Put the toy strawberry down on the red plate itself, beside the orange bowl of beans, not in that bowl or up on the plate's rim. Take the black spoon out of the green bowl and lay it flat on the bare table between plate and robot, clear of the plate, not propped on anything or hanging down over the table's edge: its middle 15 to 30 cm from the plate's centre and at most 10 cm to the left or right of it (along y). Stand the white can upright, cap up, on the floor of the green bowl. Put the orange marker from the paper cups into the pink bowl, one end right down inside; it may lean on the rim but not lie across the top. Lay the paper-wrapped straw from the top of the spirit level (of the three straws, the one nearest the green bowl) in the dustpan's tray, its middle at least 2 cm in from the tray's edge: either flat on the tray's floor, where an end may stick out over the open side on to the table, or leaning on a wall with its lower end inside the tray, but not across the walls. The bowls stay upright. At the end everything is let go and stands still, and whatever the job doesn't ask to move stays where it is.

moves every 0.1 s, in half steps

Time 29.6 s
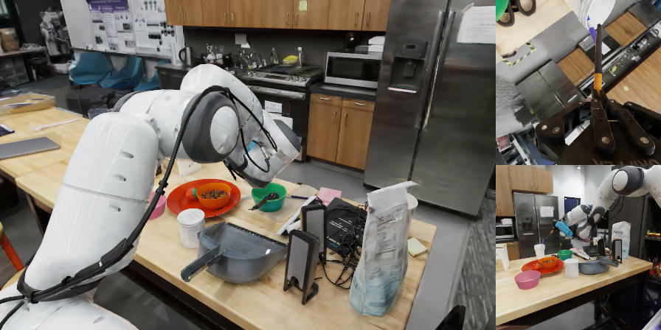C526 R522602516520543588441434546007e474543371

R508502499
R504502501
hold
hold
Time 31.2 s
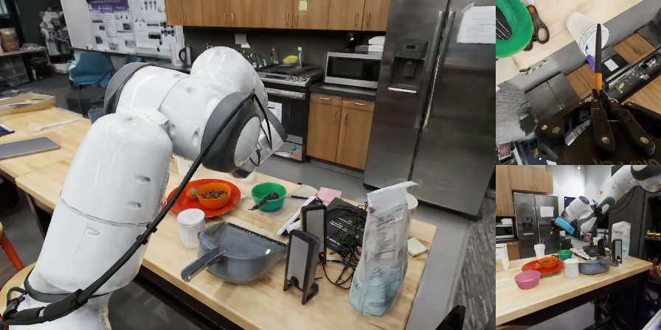C526 R507603507516559579438443554007e481534355

R361540420449490501494
R339548423443488501494
R329550437441488502493
R332552451441490502494
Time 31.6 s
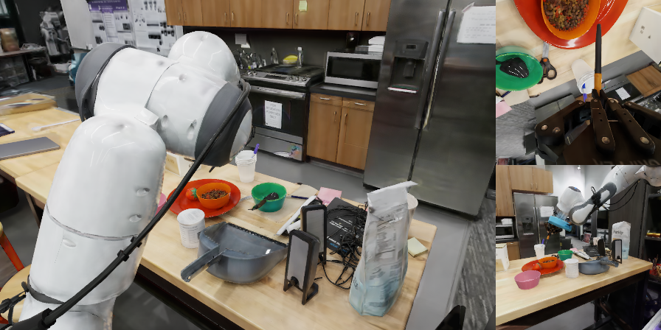C526 R482609498511578561434460563007e478529349

R337552464443490501494
R340548478446490502494
R337542494446490504494
R331542507445490507494
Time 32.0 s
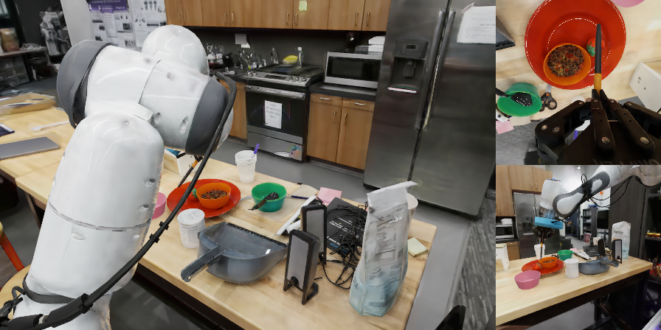C526 R460616493512591539430480568007e472529354

R331544515446490510494e460574620
R336552522447490512494e449592632
R369570525458494513494
R399584525466496512494
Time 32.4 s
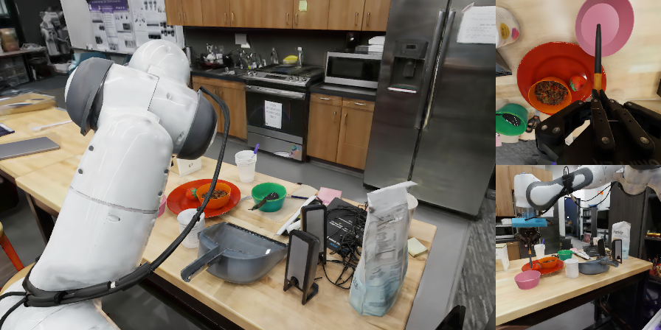C526 R433622492510598514425499566007e465538369

R442598523477498512494
R476602521486502509494
R494588519492502507494
R500572519498502505494
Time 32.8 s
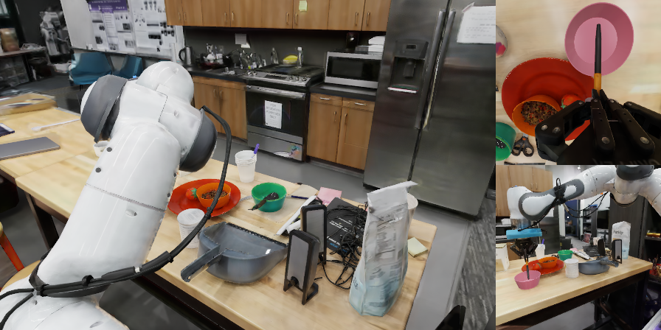C526 R428636492507600505425502566007e464546377

R497552522
R495538521
R492528520
R494524519
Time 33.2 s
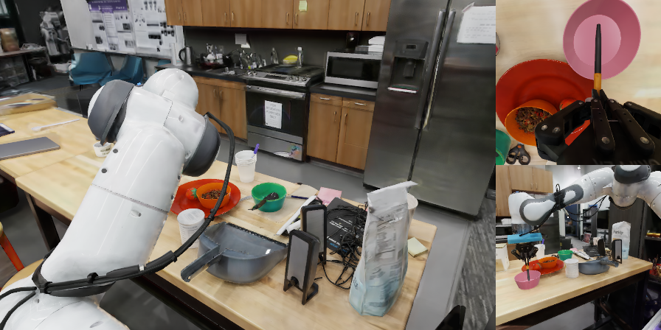C526 R429640492506600505425501566007e465548378

R496520514503502501526
R500518511503502501526
R500516511503502501525
R500514511504502501516
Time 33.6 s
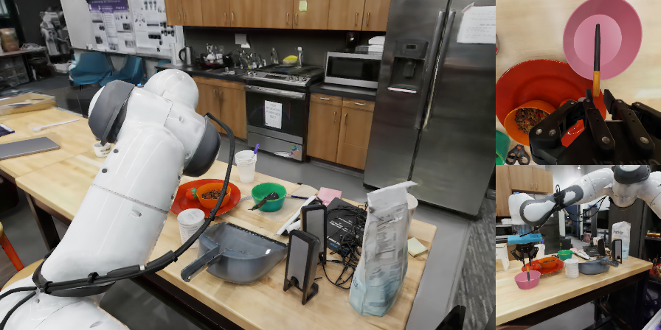C526 R429641492506600504425501566029e465549379

R498514511504502501507
R498514511
R500514511
R499514509
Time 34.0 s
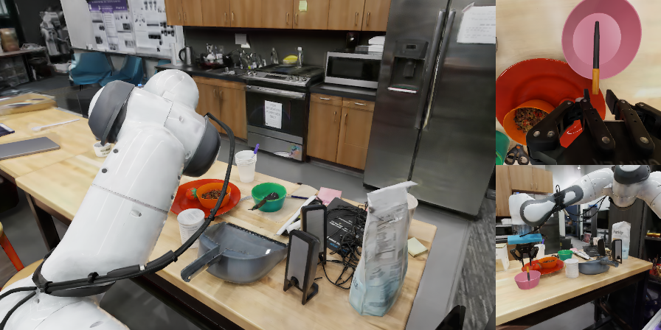C526 R429641493506600505425501566032e465549379

R498514507
R495510504
R494504502
R496500501
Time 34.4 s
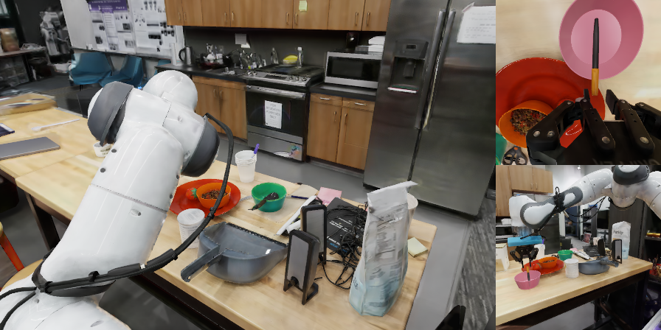C526 R429643493506600506425500566032e465549379

hold
hold
hold
hold
